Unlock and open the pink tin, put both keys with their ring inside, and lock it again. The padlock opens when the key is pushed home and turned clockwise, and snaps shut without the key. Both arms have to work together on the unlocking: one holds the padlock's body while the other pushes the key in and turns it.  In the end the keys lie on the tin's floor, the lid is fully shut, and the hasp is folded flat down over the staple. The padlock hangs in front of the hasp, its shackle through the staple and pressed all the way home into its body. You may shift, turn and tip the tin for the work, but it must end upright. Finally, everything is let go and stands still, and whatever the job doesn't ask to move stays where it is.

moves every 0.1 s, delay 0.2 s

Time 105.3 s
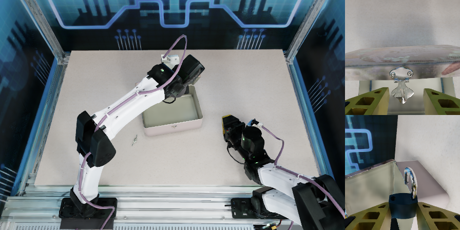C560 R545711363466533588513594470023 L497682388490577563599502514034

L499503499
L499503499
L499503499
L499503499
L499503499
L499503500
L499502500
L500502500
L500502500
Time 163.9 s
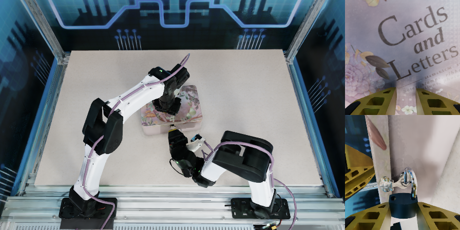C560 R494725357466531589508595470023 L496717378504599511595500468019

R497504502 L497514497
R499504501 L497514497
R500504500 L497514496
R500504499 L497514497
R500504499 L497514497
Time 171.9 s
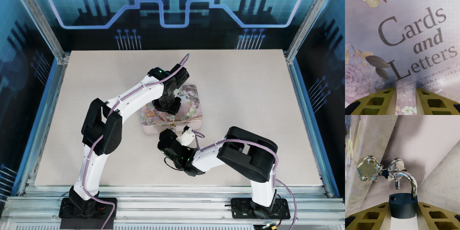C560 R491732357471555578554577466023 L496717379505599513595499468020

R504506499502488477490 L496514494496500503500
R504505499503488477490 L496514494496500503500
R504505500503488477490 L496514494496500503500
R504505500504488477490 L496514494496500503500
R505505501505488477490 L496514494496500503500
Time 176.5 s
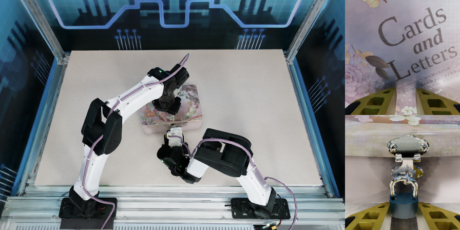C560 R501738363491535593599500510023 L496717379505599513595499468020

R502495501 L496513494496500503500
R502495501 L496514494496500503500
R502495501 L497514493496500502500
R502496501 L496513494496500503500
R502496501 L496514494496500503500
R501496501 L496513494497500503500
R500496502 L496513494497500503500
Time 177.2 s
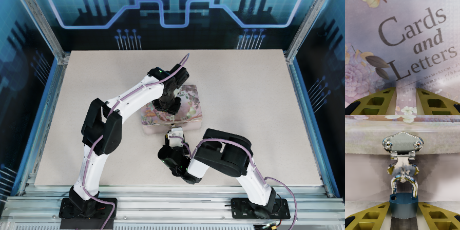C560 R501738362490535593599500510023 L496717379505599513595499468020

R500496502 L496514493496500503500
R499497502 L497514493496500502500
R499497501 L497514493496500502500
R498497501 L496514494496500503500
R498497501 L496513494497500503500
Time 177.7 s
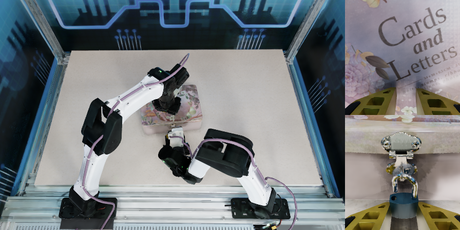C560 R501737362490535593599499511023 L496717379505599513595499468020

R498497501 L496513494497500503500
R498497501 L496514494496500503500
R498497501 L496514493496500503500
R498497501 L497513493496500503500
R498497501 L496513494496500503500
R498497501 L496513494496500503500
R498497501 L497513494496500502500
R498497501 L497513494497500502500
R498497501 L497513494497500503500
R498497501 L496514494497500503500
R498497501 L496514494496500503500
R498497501 L496514493496500503500
R498497501 L497514493496500503500
R498498502 L496513494496500503500
R498498502 L496513493496500503500
R498498503 L496513494496500503500
R498498503 L497513494496500502500
R498498503 L497513494496500502500
R498498503 L496513494497500503500
R498498503 L496513494497500503500
R498498503 L496514494496500503500
R498499502 L496514493496500503500
R498499502 L496513493496500503500
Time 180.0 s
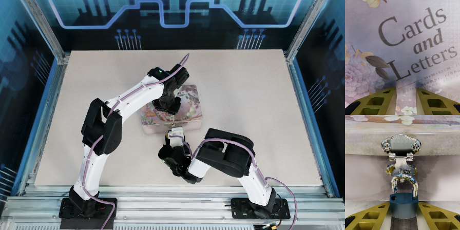C560 R501737362490536593599500511023 L496717379505599513595499468020

R498499501 L496513493496500503500
L496513493496500503500
L497514493496500503500
L496513494496500503500
L496514493496500503500
R499499501 L496513494496500503500
L497513494496500503500
R499499502500501500490 L496513493496500503500
R499499502 L497513494496500502500
R499499503 L497513494497500502500
R500499502 L497513494496500503500
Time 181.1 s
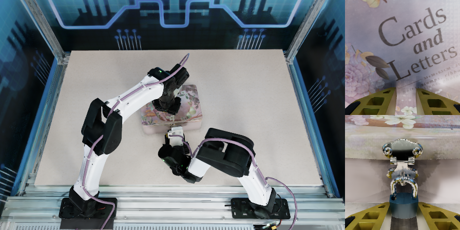C560 R501737363490536593599500511023 L496717379505599513595500468020

R500499502 L497514493496500503500
R500499502 L497514493496500503500
R500499502 L497514493496500502500
R501499502 L497513493496500502500
R501499502 L497513493496500502500
R501499501 L497514492496500503500
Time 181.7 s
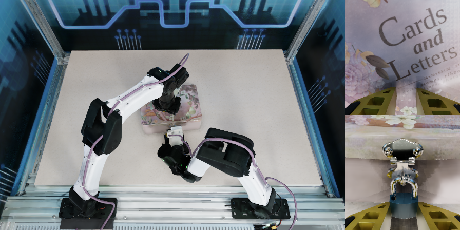C560 R501737363490536593599499511023 L496717379505599514595500469020

R501499501 L497513492496500503500
R501499501501503500490 L497513492496501503500
R501500502501503500490 L497514492496500503500
R501500502501504500490 L497514492496500502500
R502500502501504501490 L497513492496500502500
R503501502501505501490 L497514491496500502500
R503501502501505501490 L498514491495501503500
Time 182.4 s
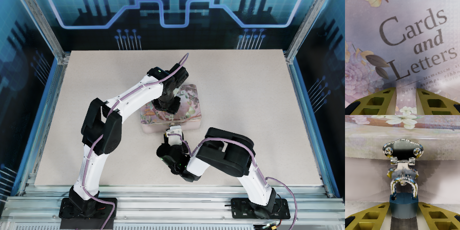C560 R500737363491537593599499510023 L495717380505599514595500469020

R503501502502504501490 L497514491495501503500
R504501501502504501490 L497513491495501503500
R505501501502504500490 L498513491495501502500
R505501501502504500490 L498513491495501502500
R505501500502504500490 L498513491495501502500
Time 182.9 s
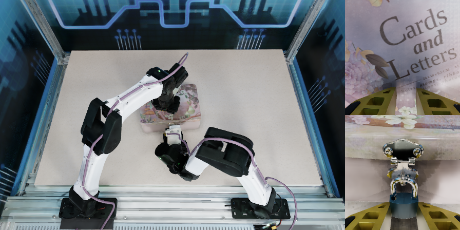C560 R500737364492537593600499509023 L495717380505599515595500469020

R505501500501503500490 L498513490495501502500
R505501499 L498513490495501503500
R504501499 L498513490495501503500
R504501499 L498513490495501503500
R503501499 L498513490495501503500
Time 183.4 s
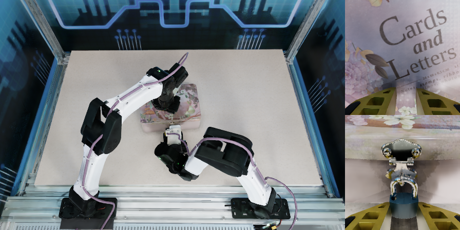C560 R500737364494536593600499507023 L495717381505599515595500469020

R502501499 L497513490495501503500
R502502498 L497513490495501503500
R502502499 L497513490495501503500
R502502499 L497514490495501503500
R502502499 L498514489495501503500
R501502499 L498514489495501503500
R501502499 L498515489495501503500
R501502499 L498515488495501503500
R501502499 L498516488495501503500
R501502500 L498516487495501503500
R501502500 L498516487495501503500
R500502500 L498517486495501503500
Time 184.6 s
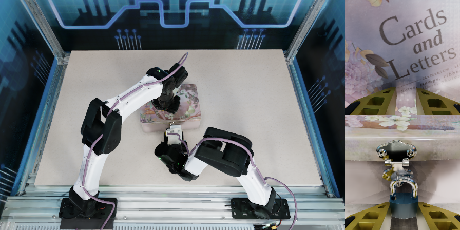C560 R500737364495535594600499506023 L495717381505599515595500469020

R500502500 L498517486495501503500
R500502499 L498517486494501503500
R500502499 L498517486494501504500
R500502499 L498517486494501504500
R500502500 L498517486494501504500
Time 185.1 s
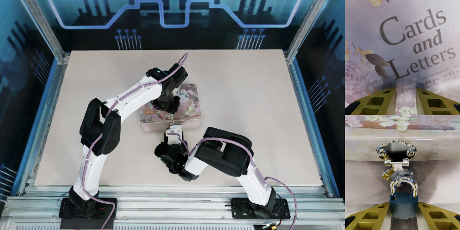C560 R500737364495535594600499506023 L495717381506599516595499469020

R500502500 L498517486494501504500
R500502500 L498517486494501504500
R500502499 L498517486494501504500
R500502499 L498517486494501504500
R500502499 L498517486494501504500
R500502499 L498517486494501504500
R500502499 L498517486494501504500
L498517486494501504500
L498517486494501504500
L498517486494501504500
L498517486494501504500
L498517486494501504500
L498517486494501504500
L498517486494501504500
L498517486494501504500
L498517486494501504500
L498517486494501504500
L498517486494501504500
L498517486494501504500
L498517486494501504500
R500501500 L498517486494501504500
R499501501 L498517486494501504500
L498517486494500504500
R499500501 L498517486494501504500
R498500502 L498517486494501504500
R498499503 L498517486494501504500
R498499503 L498517486494501504500
R498499503 L498517486494501504500
R498499502 L498517486494501504500
R498499503 L498517486494501504500
R498499502 L498517486494501504500
R498499502 L498517486494501504500
R498499502 L498517486494501504500
R498499502 L498517486494501504500
R498499502 L498517486494500504500
R498499502 L498517486494501504500
R498499501 L498517486494501504500
R498499501 L498517486494501504500
R498499501 L498517486494501504500
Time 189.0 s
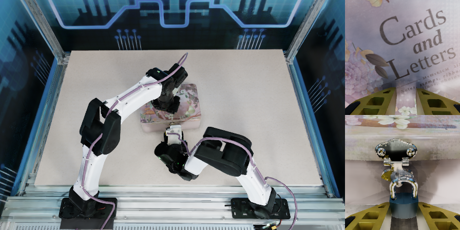C560 R500737365495535593600499506023 L495717381506599516595499469020

R498499501 L498517486494501504500
R498499500 L498517486494501504500
R498499500 L498517486494501504500
R498499500 L498517486494501504500
R498499500 L498517486494501504500
L498517486494501504500
L498517486494501504500
L498517486494501504500
L498517486494501504500
L498517486494501504500
L498517486494501504500
L498517486494501504500
R499498500 L498517486494501504500
R499497500 L498517486494501504500
R499497499 L498517486494501504500
R499497499 L498517486494501504500
R499497499 L498517486494501504500
R499497498 L498517486494501504500
R499497498 L498517486494501504500
R499497498 L498517486494501504500
R499497498 L498517486494501504500
R500497499 L498517486494501504500
R500497499 L498517486494501504500
R501497499 L498517486494501504500
R500497499 L498517486494501504500
R501497500 L498517486494501504500
R501497500 L498517486494501504500
R501497500 L498517486494501504500
R501498500 L498517486494501504500
R501498500 L498517486494501504500
R500498500 L498517486494501504500
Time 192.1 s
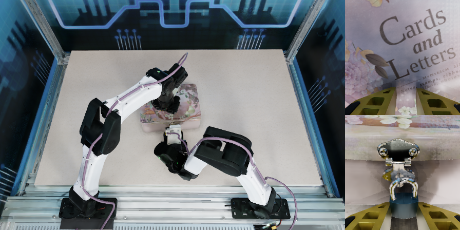C560 R500737365495536593600498506023 L495717381506599516595499469020

R500498500 L498517486494501504500
L498517486494501504500
L498517486494501504500
L498517486494501504500
L498517486494501504500
L498517486494501504500
R501498499 L498517486494501504500
L498517486494501504500
R501498499 L498517486494501504500
R501499499 L498517486494501504500
R500498498 L498517486494501504500
R500498498 L498517486494501504500
R501499499 L498517486494501504500
L498517486494501504500
